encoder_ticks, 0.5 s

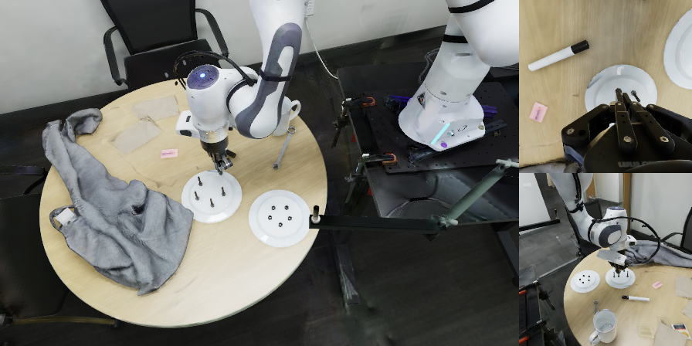R joints -16 47 11 -114 -23 160 -15, 575 -29 99, 0 0 -100, -44 90 0, 7. Camera 546 524 925, -9 -53 -85, -99 16 0
1866,2580,2171,752,1788,3869,1883,7

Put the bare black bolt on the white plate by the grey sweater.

1886,2655,2159,825,1795,3868,1921,0
